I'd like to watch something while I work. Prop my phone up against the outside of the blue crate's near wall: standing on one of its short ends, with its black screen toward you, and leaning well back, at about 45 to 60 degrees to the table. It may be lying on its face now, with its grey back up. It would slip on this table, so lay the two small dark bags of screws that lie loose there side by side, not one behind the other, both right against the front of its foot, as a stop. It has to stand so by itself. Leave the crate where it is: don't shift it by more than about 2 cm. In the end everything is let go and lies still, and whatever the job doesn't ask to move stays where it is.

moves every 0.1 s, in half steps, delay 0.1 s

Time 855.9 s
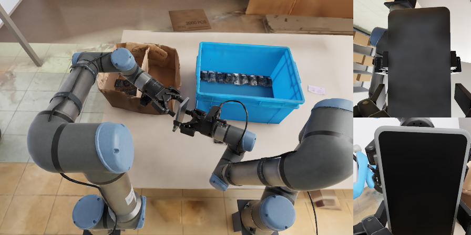C558 R506681369412514546548525584082 L513672368579528445549526583087

R584528498493522489490 L378436533
R610560522486542477490 L368428526
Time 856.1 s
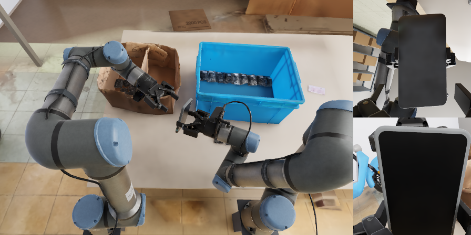C558 R511682367413514547549525583082 L503667372579528445549526583087

R632584542479560468490 L385434516
R631588544479560468490 L411450514
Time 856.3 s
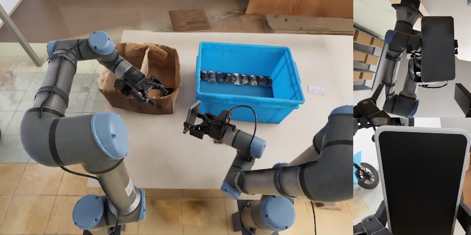C558 R521688370423524559563525573082 L491660374579528445549526583087

R631588544479562468490 L454476506
R633590544479562468490 L480490504
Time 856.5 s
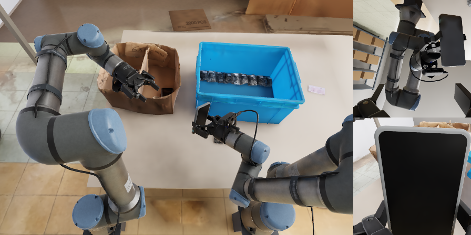C558 R533696374438536570579522558082 L484656375579528445549526583087

R633588544479562468490
R633590544479560468490
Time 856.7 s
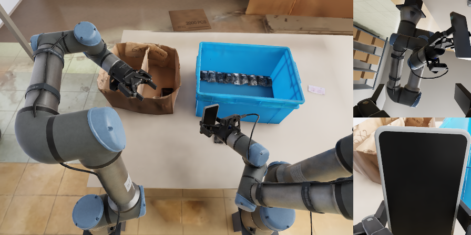C558 R545704378458547578590516540082 L482656375579528445549526583087

R629588545479560470490
R627586545479560470490
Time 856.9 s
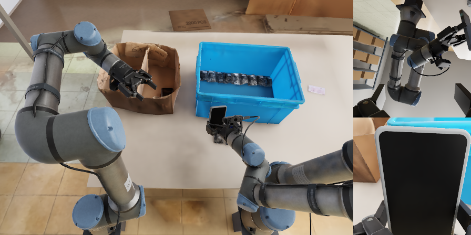C558 R557713382478555580597508521082 L482656375579528445549526583087

R601582553484546475490
R578580561488534481490
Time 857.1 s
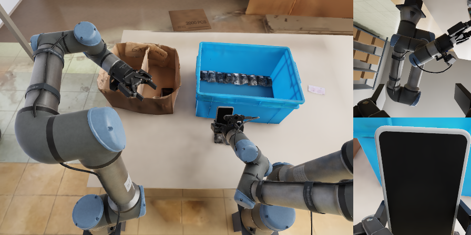C558 R568721386498562579600500503082 L482656375579528445549526583087

R539564559495516492490
R518548549498506498490
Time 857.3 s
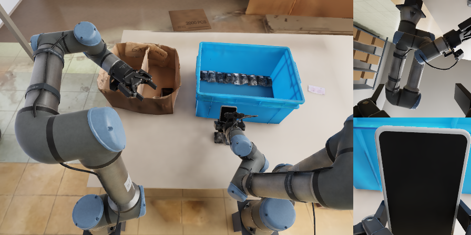C558 R575728392509564576600495493082 L482656375579528445549526583087

R502522526
R503510512
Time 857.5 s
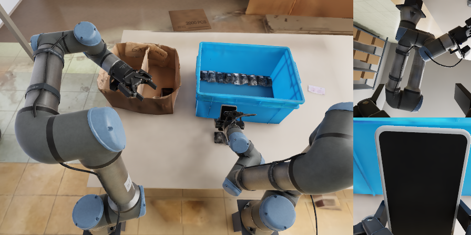C558 R576731396510564576600494492082 L482656375579528445549526583087

hold
hold
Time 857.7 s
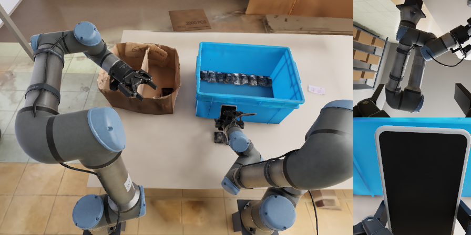C558 R576732396509564576600494492082 L482656375579528445549526583087

hold
R501510508
R501520514498502498490
R502532518
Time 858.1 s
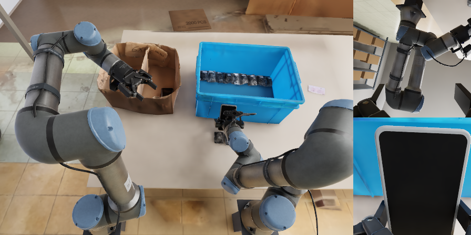C558 R576733397510564576600494492082 L482656375579528445549526583087

R501536516
R501538510498500500490
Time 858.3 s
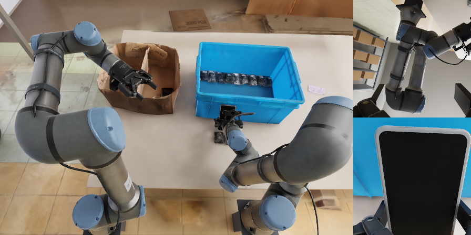C558 R576735398511565575599494492082 L482656375579528445549526583087

R500534504496500500490
R500522498494500501490
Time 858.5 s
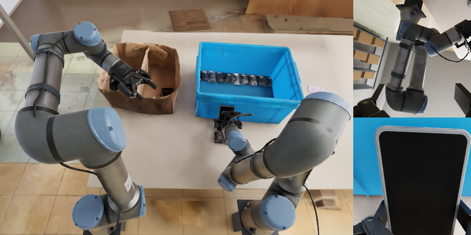C558 R576739399511565575599494492082 L482656375579528445549526583087

R499514494492500501490
R500504496
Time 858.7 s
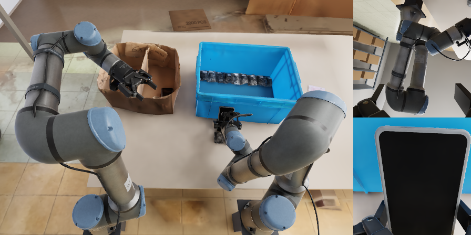C558 R576741399510567574599493492082 L482656375579528445549526583087

hold
hold
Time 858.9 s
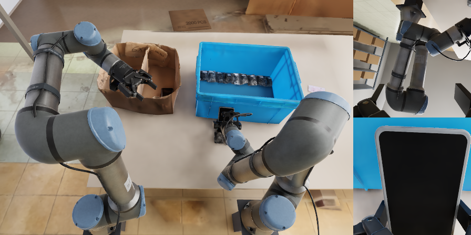C558 R576742399510568572599493492082 L482656375579528445549526583087

hold
hold
R500500500500500500514
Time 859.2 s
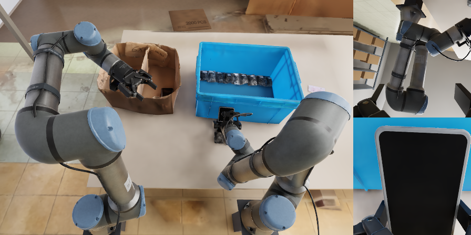C558 R576742399510568572599494492082 L482656375579528445549526583087

R500500500500500500505
R500500500500500500505
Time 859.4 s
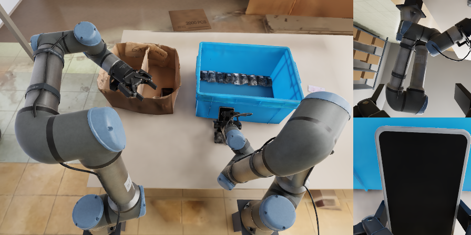C558 R576742399510568572599494492082 L482656375579528445549526583087

hold
R499492490
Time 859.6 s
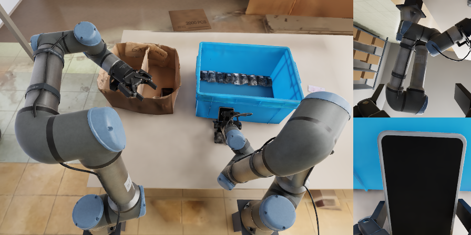C558 R576742399510568572599494492087 L482656375579528445549526583087

R498484482
R495462462
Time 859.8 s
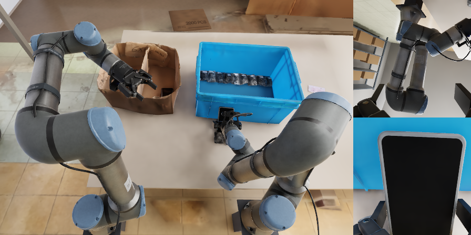C558 R576741398510568572599494492087 L482656375579528445549526583087

R494446450
R490420435
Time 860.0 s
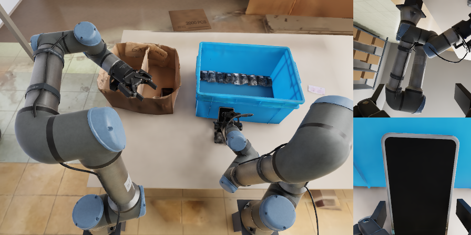C558 R576737395510568572599493492087 L482656375579528445549526583087

R491408426
R492416436
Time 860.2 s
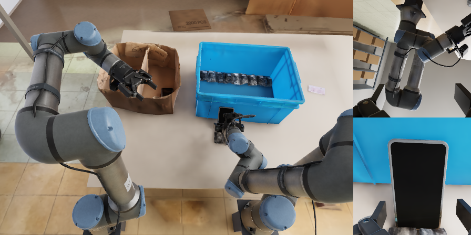C558 R575730389510569572599493492087 L482656375579528445549526583087

R494436450
R496470476
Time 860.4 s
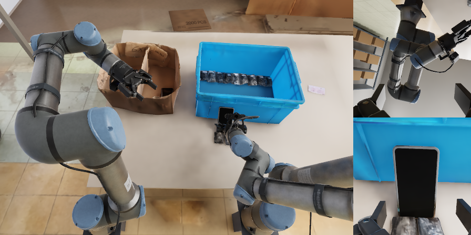C558 R574722383510568572599493492087 L482656375579528445549526583087

R495486490
hold
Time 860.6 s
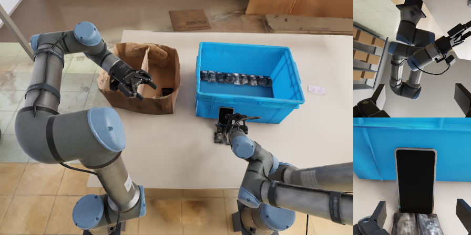C558 R574720381510568572599494492087 L482656375579528445549526583087

hold
hold
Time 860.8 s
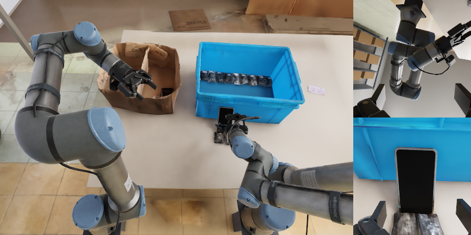C558 R574720381510568572599494492087 L482656375579528445549526583087

hold
hold
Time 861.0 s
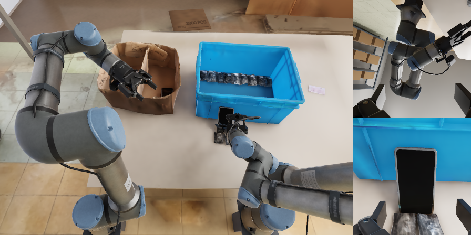C558 R574720381510568572599494492087 L482656375579528445549526583087

hold
hold
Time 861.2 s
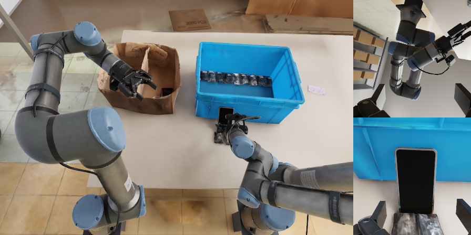C558 R574720381510568572599494492087 L482656375579528445549526583087

hold
hold
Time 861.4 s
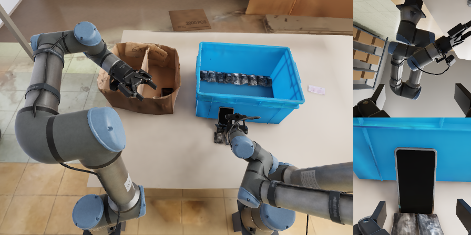C558 R574720381510568572599494492087 L482656375579528445549526583087

hold
hold
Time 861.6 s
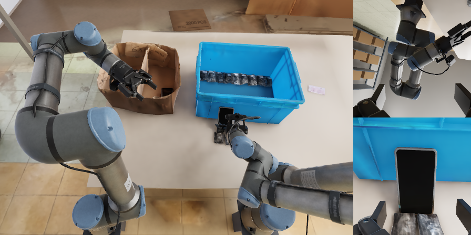C558 R574720381510568572599494492087 L482656375579528445549526583087

hold
hold
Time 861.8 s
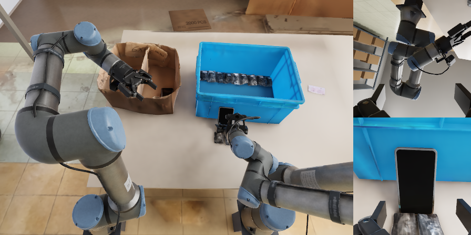C558 R574720381510568572599494492087 L482656375579528445549526583087

done
